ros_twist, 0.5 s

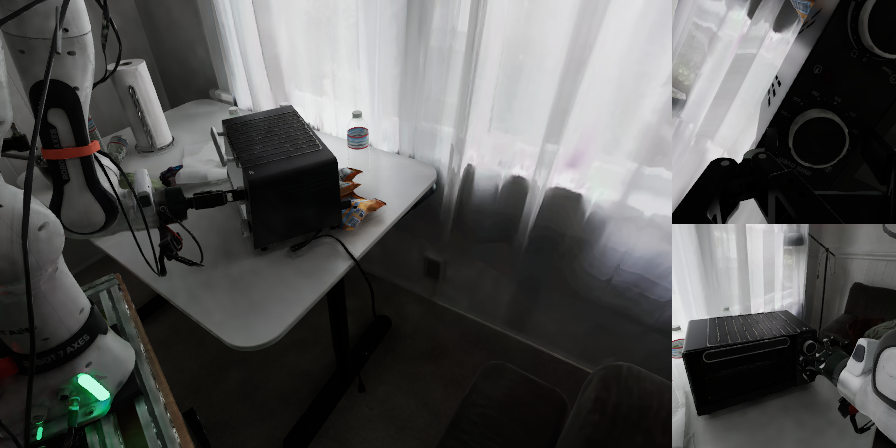R 376 169 159, 96 -25 -12, 17 86 -47, 64. Camera 149 -568 646, 42 66 -62, 81 -58 -7

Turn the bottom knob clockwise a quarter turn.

twist: {linear: {x: 0.001, y: -0.001, z: -0.001}, angular: {x: -1.37, y: 0.36, z: 0.17}}
gripper: {position: 0.064}
